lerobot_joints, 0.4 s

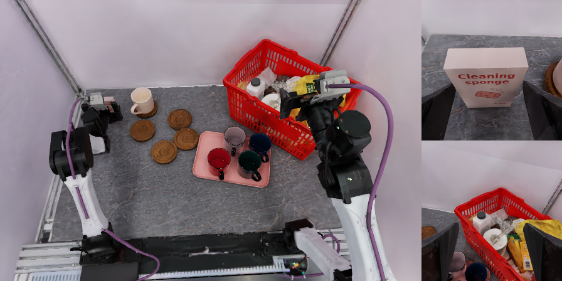R joints 9 49 73 -16 2 -7, 294 -262 481, 98 14 12, 13 -98 12, 84. L joints 11 132 67 58 8 1, 584 394 66, 99 6 -12, 6 -100 1, 84. Camera -138 -13 967, 51 -3 -86, -5 -100 1
{"right_j1.pos": 9.5, "right_j2.pos": 49.4, "right_j3.pos": 72.8, "right_j4.pos": -16.1, "right_j5.pos": 1.8, "right_j6.pos": -7.1, "right_grip.pos": 100, "left_j1.pos": 11.4, "left_j2.pos": 132.2, "left_j3.pos": 66.7, "left_j4.pos": 58.0, "left_j5.pos": 8.3, "left_j6.pos": 0.7, "left_grip.pos": 99}

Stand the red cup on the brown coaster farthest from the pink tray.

{"right_j1.pos": 9.5, "right_j2.pos": 49.4, "right_j3.pos": 72.8, "right_j4.pos": -16.1, "right_j5.pos": 1.8, "right_j6.pos": -7.1, "right_grip.pos": 100, "left_j1.pos": 11.8, "left_j2.pos": 128.2, "left_j3.pos": 58.9, "left_j4.pos": 62.3, "left_j5.pos": 8.6, "left_j6.pos": 1.2, "left_grip.pos": 100}
